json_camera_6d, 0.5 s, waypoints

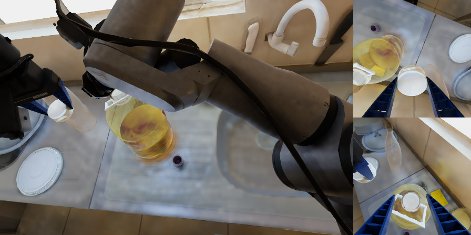R -154 -88 487, -41 0 91, 58 -77 26, 59. L -280 -22 509, 21 47 86, -95 31 7, 52. Camera 706, -21 -47 -86
{"right": {"position": [-0.154, -0.088, 0.487], "rotation": [-0.702, -0.636, -0.321, 0.580, -0.772, 0.261], "gripper": 0.059}, "left": {"position": [-0.280, -0.022, 0.509], "rotation": [0.236, 0.827, -0.511, -0.948, 0.312, 0.066], "gripper": 0.052}}

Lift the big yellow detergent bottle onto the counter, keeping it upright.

{"right": {"position": [-0.154, -0.086, 0.484], "rotation": [-0.701, -0.639, -0.317, 0.580, -0.770, 0.267], "gripper": 0.060}, "left": {"position": [-0.280, -0.022, 0.509], "rotation": [0.237, 0.826, -0.511, -0.948, 0.313, 0.066], "gripper": 0.011}}
